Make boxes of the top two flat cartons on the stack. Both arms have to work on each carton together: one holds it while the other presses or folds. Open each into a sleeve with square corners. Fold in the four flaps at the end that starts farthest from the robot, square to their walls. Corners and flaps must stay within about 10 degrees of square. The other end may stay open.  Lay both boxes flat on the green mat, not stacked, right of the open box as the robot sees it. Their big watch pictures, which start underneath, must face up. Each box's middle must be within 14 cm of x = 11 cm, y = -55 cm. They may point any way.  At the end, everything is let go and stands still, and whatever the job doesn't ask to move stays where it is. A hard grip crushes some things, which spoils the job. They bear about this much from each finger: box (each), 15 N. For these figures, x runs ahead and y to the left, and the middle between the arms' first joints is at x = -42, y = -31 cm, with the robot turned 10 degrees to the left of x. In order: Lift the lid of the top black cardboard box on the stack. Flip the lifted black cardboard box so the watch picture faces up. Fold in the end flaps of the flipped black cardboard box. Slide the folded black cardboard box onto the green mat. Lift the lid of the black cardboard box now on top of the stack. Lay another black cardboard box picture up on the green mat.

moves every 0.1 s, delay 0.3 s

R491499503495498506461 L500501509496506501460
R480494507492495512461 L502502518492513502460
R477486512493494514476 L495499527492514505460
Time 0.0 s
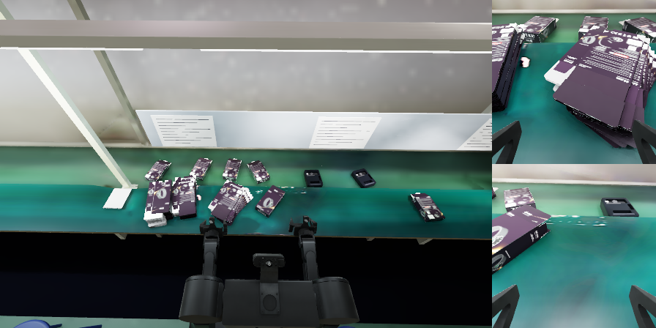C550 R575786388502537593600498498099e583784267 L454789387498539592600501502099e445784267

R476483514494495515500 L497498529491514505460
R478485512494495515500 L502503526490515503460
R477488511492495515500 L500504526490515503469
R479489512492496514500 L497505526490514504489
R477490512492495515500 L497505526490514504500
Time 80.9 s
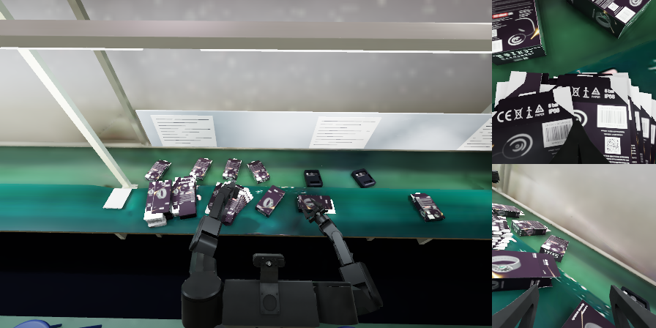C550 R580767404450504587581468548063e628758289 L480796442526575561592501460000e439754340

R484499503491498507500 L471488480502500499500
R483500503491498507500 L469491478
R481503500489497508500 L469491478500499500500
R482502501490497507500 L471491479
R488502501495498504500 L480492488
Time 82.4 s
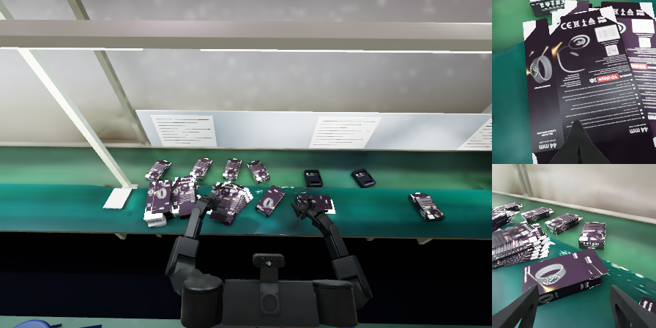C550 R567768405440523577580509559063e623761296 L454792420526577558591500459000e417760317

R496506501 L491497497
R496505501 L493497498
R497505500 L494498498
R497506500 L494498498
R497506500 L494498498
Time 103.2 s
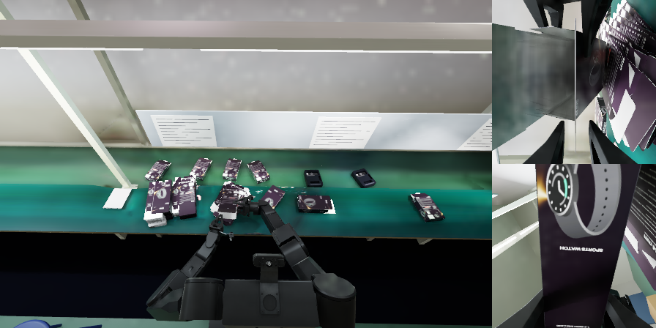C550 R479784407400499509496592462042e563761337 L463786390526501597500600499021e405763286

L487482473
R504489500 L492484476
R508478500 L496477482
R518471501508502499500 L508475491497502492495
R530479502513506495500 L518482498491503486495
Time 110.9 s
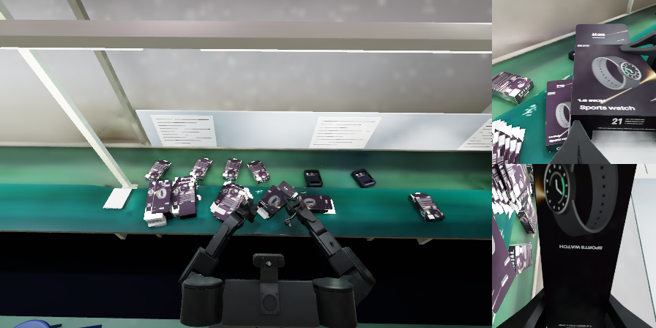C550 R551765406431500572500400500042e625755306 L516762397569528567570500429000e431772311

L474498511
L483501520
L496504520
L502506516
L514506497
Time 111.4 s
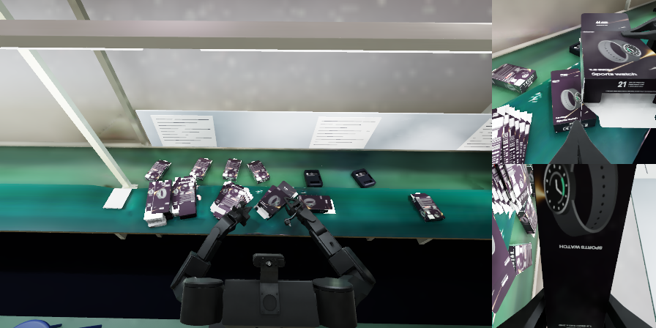C550 R551765406431500572500400500042e625755306 L506764393569530566569499428000e424771305

L523505484
L530504478
L531503477500503500500
L526504482
L522503485
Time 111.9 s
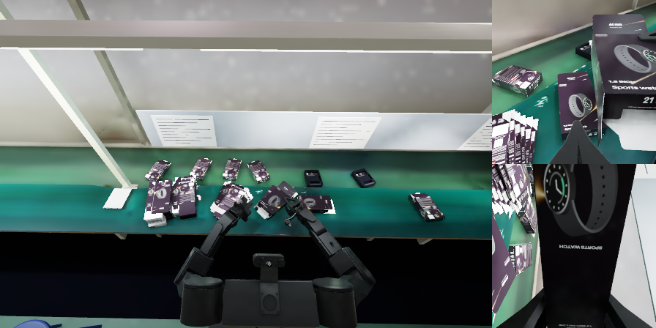C550 R551765406431500572500400500042e625755306 L509764399567530568571500430000e427771310

L516503488
L514503489
L506502476
L501500461
L501501465
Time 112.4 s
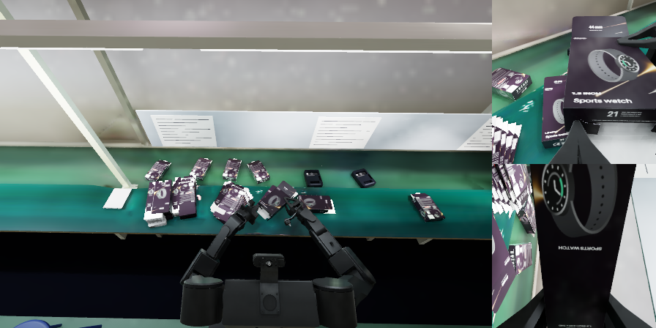C550 R551765406431500572500400500042e625755306 L517764396568530567570500429000e433773310

L506499467
L510499465
L518497455
L526501458500503499500
L534498466501503499500
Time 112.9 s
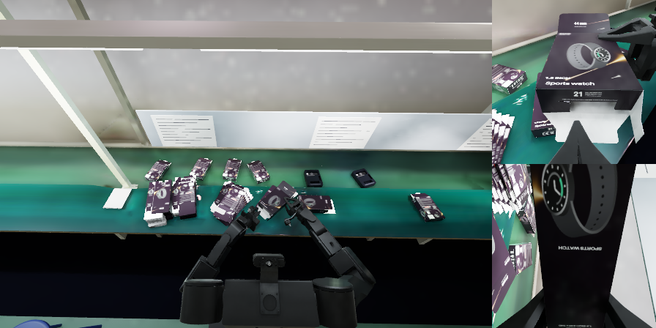C550 R551765406431500572500400500042e625755306 L518764385567530568571500429000e434776302

L531498473500503499500
L525500485499502498500
L519502496
L506504507
L492508515
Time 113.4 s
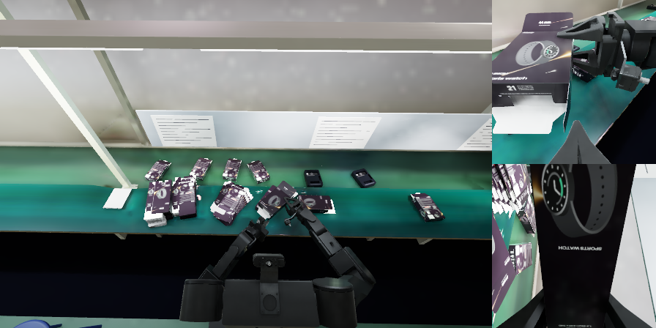C550 R551765406431500572500400500042e625755306 L528764373568530567570501428000e440780296

L485506523
L482505527501499503500
L489506520
L492505516
L495505511
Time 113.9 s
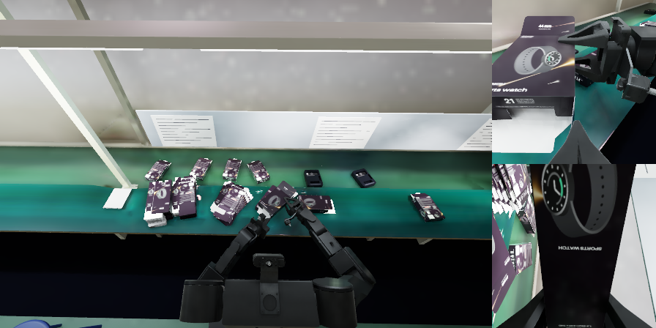C550 R551765406431500572500400500042e625755306 L529764378570529566569499427000e442780299

L496504508
L483504497
L470503488
L471503490
L479512490500500501538
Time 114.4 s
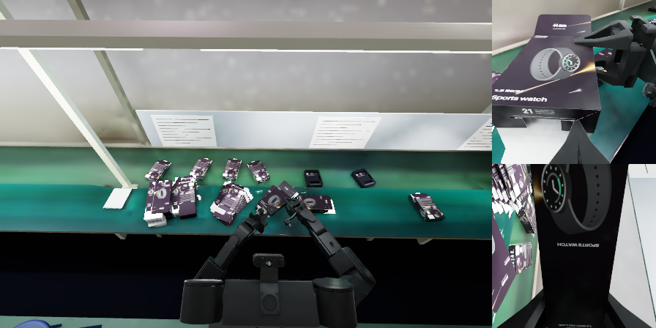C550 R551765406431500572500400500042e625755306 L528765384570530565569499427000e440778303

L484521492500501499538
L493531501498500501528
L503538510496499503508
L507521507497500502500
L508503498
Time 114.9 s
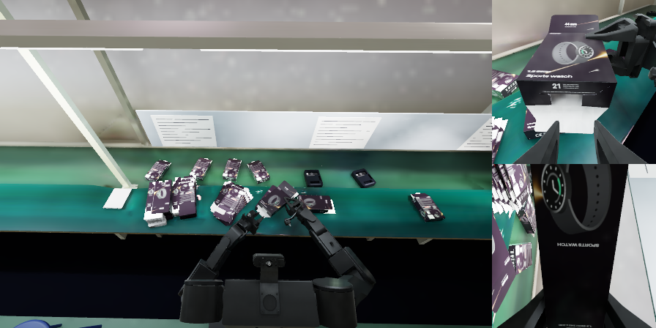C550 R551765406431500572500400500042e625755306 L518767383570527566569501427034e432777299

L503486496
L501479494
L503474495503501499500
L503475498503501499500
L506477502503501499500
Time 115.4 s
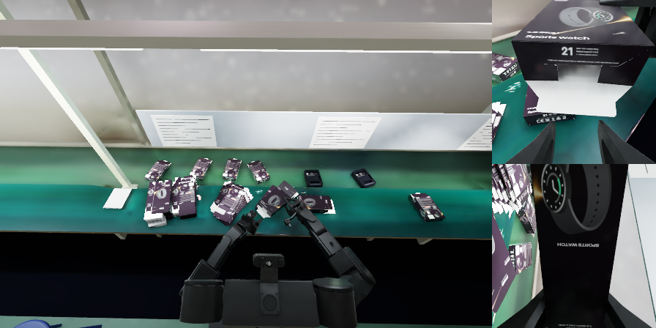C550 R551765406431500572500400500042e625755306 L518774386568533566570499428038e433777300

L508478504
L509484504
L508488503
L506493502
L507496502
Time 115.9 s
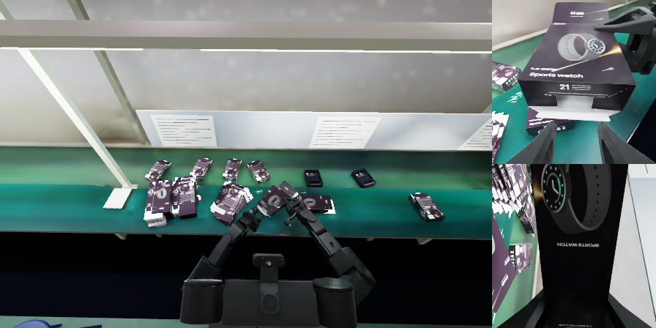C550 R551765406431500572500400500042e625755306 L519767387568532566569500428038e435777303

L508497502
L506500502
L504502500
L504503499
L504502499
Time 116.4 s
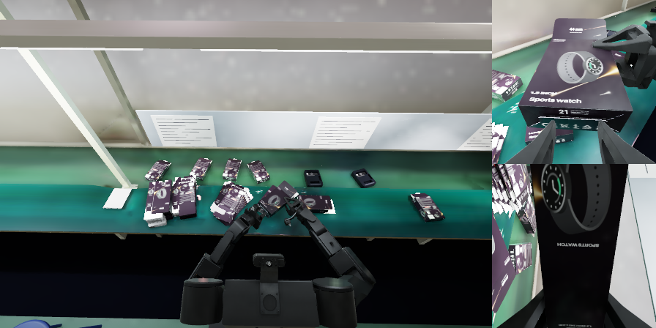C550 R551765406431500572500400500042e625755306 L522763389569530566569500428038e437776306

L504502499
L503502498
L503503497
L503502497
L503502498
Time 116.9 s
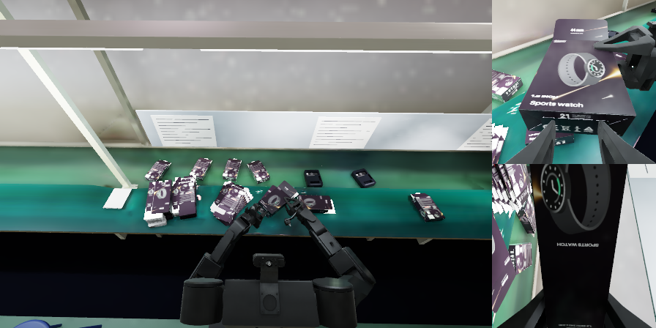C550 R551765406431500572500400500041e625755306 L523762390569530566569500428038e438776306

L501502499
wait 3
L493499493
L486498486
R514503495498505500500 L477493482
R528507490496510499500 L469491479
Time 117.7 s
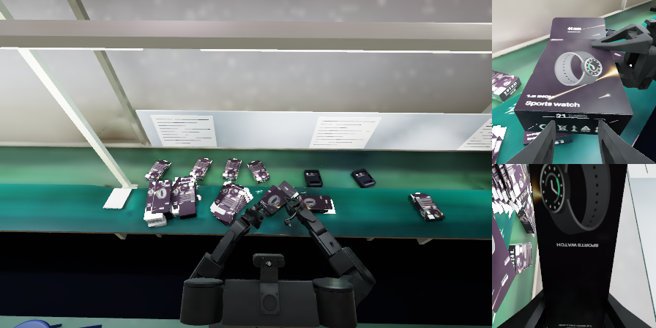C550 R551765406431500572500400500041e625755306 L523763389569530566569500427038e437776306

R533509484495510497500 L468489482
R534508484495511497500 L481490488
R532502485496511499500 L492494493
R529503485496510499500 L497497495
R531505485496510497500 L497497496
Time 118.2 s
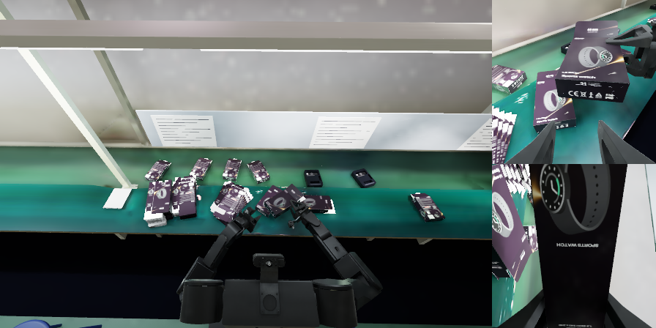C550 R561769403442507581498400507041e630753300 L514761383569531566569501428038e430775301

R531505485495511498500 L496498496
R531504486495510498500 L497497496
R530504485496510498500 L497498497
R532505486496511498500 L497499499
R530506485495510498500 L497500499
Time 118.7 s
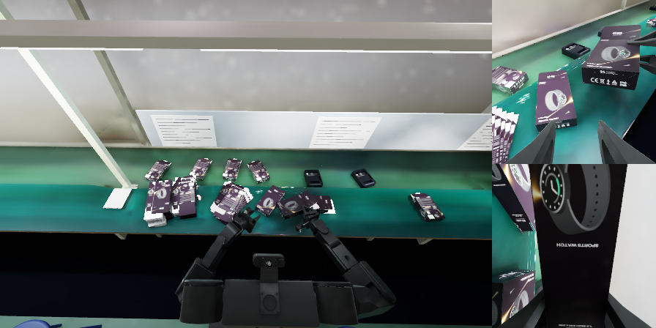C550 R576772398459515590497401515041e636749290 L513760383569530566569501428038e429775300

R531505486495511497500
R532504486496511497500
R530504486496510498500
R531506486495510498500
R532505486495511497500
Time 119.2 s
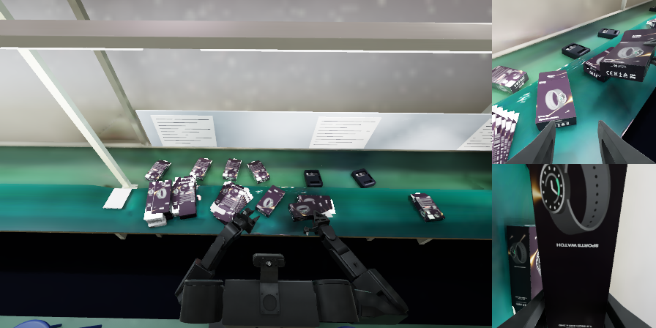C550 R593777391480525595498403525041e641744281 L513760382569530566569501428038e429775299

R531504487496511497500
R515516493498505499500
R503526498
R504526500
R501529501
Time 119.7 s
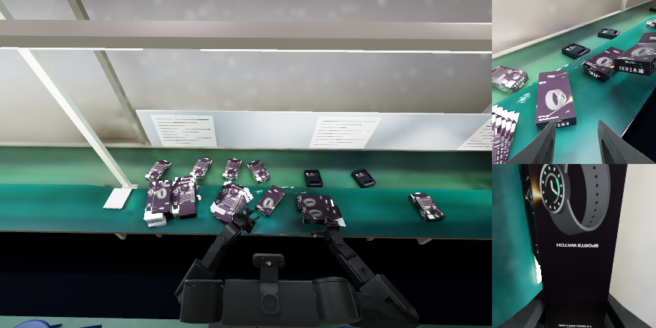C550 R609781384501533594501406533041e644740275 L512759382569530566569500428038e429775299

R500523503
R501521504
R500515504
R501512504
R500510505
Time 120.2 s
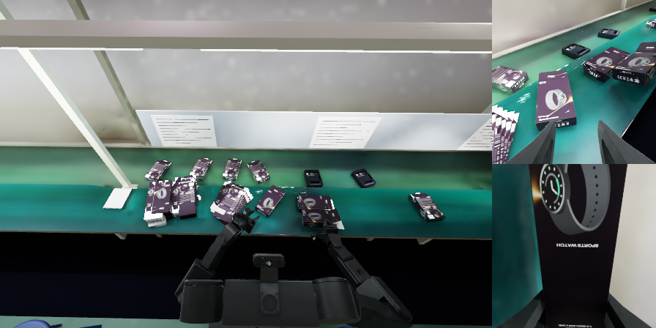C550 R610791385502534594501406534041e641744275 L512759382569530566569501428038e429775299

R500511504
R499510504
R500508504
R499508503
R499509502
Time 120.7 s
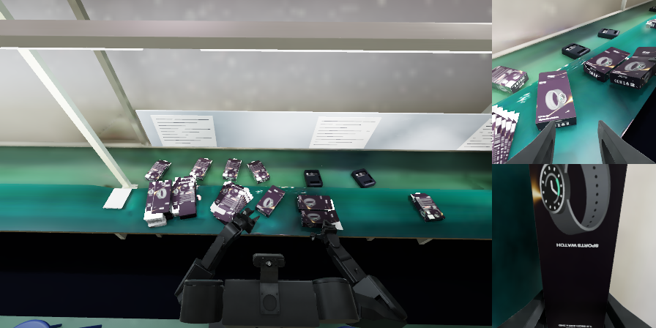C550 R611796386502534594501406534041e639748276 L512759382569530566569501428038e429775299

R499508501
R499505501
R499501501
R499501501
R499501501
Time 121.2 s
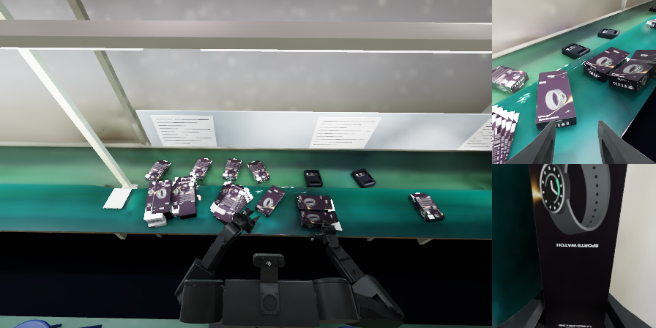C550 R611799387502535594501406535041e638749277 L512759382569530566569501428038e429775299

hold
hold
hold
R499501500500500500523
R500501500500500500523
R500500500500500500513
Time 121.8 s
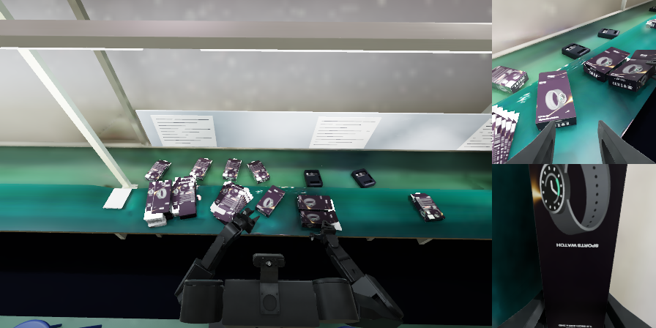C550 R611799387502534594501406534041e637750277 L512759382569530566569501428038e429775299

hold
hold
hold
R500500489
R500500478
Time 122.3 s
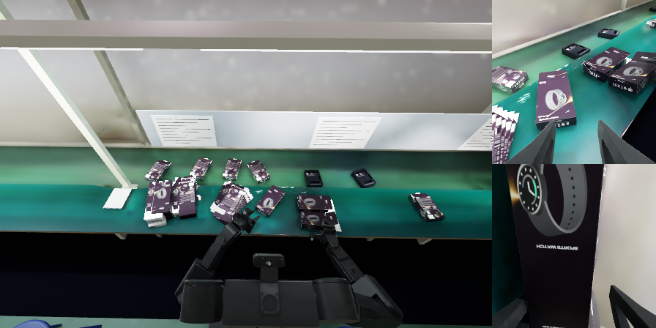C550 R611799387502534594501406534063e637750276 L512759382569530566569501428038e429775299

R499501467
R500498467
R502491476
R501479477
R500471472
R499477481
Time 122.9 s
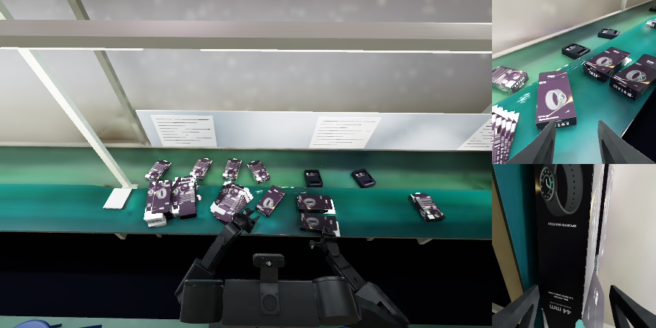C550 R610801376502535594502406535063e639747270 L512759382569530566569501428038e429775299

R497488494
R498494501
R499495501
R499495501
R499494501
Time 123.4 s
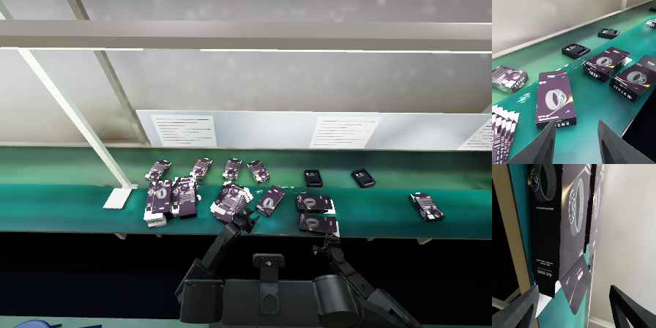C550 R610794368502535594500406535063e643739265 L512759382569530566569501428038e429775299

R499496500
R499498500
hold
hold
hold
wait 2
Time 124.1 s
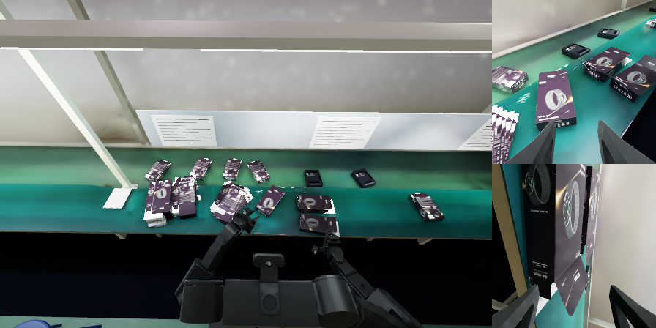C550 R610793368502534594500406534063e643739264 L512759382569530566569501428038e429775299

hold
hold
hold
hold
hold
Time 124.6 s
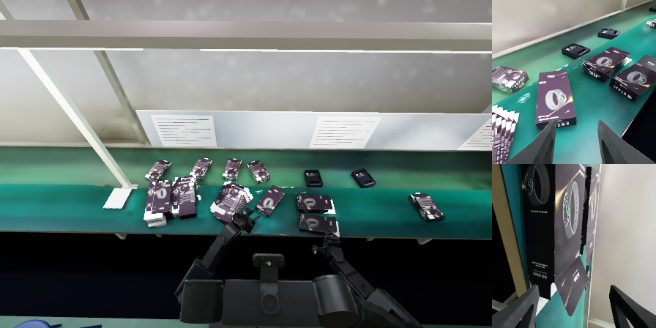C550 R610793368502534594500406534063e643739264 L512759382569530566569501428038e429775299

hold
hold
hold
hold
hold
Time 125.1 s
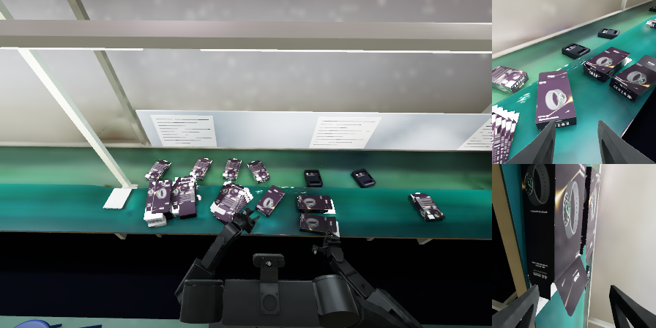C550 R610793368502534594500406534063e643739264 L512759382569530566569501428038e429775299

done
